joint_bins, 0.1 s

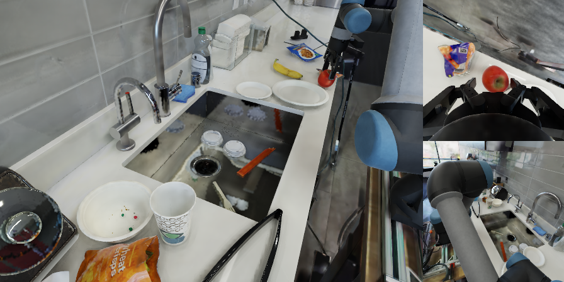R joints -254 -53 89 -126 -90 81, 318 -611 60, 0 -1 -100, -42 91 -1, 85. Camera 292 603 512, 33 -72 -61, -89 -46 5

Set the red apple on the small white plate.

128 128 128 128 128 128 255
